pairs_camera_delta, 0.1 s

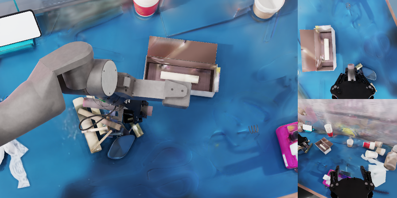R 447 -12 735, -45 -54 71, 84 -52 13, 70. L -14 23 919, 33 27 90, -13 96 -24, 19. Camera 973, 0 -24 -97

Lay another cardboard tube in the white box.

L: position x=+14 y=-15 z=+4 rotation rx=+0.1 ry=-0.4 rz=+0.1 grip=-6
